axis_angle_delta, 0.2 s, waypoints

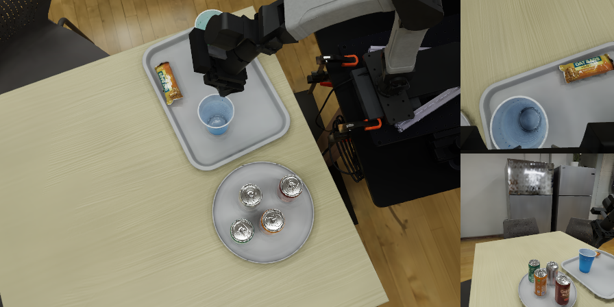R 411 -77 182, 58 2 -81, -10 -99 -10, 33. Camera 490 322 1104, -6 -25 -97, -97 25 -1

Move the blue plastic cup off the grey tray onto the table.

position: -0.1 -0.2 -0.6; rotation: 0.11 0.96 0.24 0.9; gripper: 3.4
